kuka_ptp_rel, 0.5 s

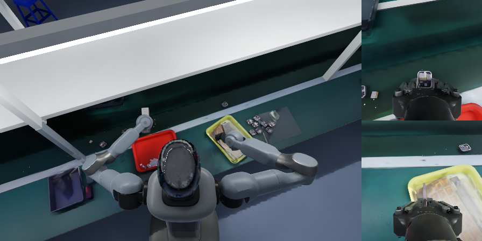R joints 6 17 -64 119 99 -30 33, 454 -239 65, 50 17 -85, 33 -95 0, 7. L joints 20 -44 19 -104 -114 39 -73, 559 221 75, 49 3 -87, 7 -100 0, 38. Camera -168 -18 1362, 50 2 -87, 0 -100 -2

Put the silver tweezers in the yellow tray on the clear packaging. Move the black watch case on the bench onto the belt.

R: PTP_REL {A1 -0.43, A2 -3.97, A3 -0.96, A4 -3.54, A5 -5.30, A6 0.36, A7 -8.77}
R: GRIP(0.0)
L: PTP_REL {A1 -13.97, A2 -4.43, A3 15.16, A4 13.76, A5 3.19, A6 1.31, A7 13.81}
L: GRIP(26.9)
